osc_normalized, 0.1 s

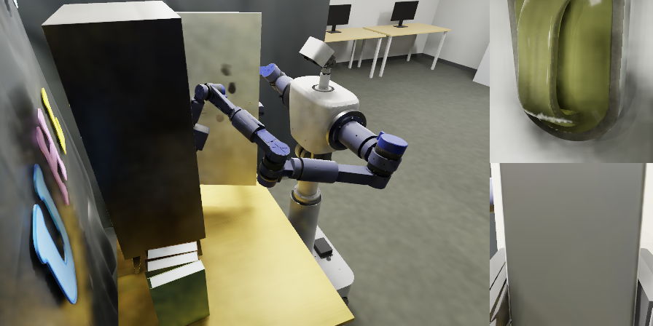R 270 -124 496, 21 96 16, 98 -21 0, 31. L 613 -3 438, 35 -17 -92, -89 24 -38, 57. Camera 707 1007 1071, -28 -78 -56, -94 34 0

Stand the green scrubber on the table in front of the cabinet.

[0.000, 0.000, 0.000, 0.000, 0.000, 0.000, 1.00, 0.018, 0.002, 0.014, 0.000, 0.000, 0.000, -0.36]
